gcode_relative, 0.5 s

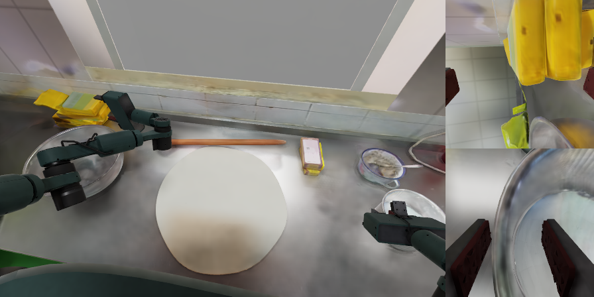R 474 -383 69, 68 -9 -72, 2 -99 14, 34. L 687 562 138, 27 95 -15, -5 -15 -99, 86. Base. Head 10 50. Camera 158 11 648, 63 12 -77, 18 -98 -1

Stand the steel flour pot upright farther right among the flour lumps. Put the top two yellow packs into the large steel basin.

T1 G91 G1 X-1.8 Y3.6 Z61.2 A-0.6 B0.2 C0.1 S38.5
T2 G91 G1 X10.5 Y32.7 Z-26.0 A-0.2 B-0.9 C-0.2 S85.6
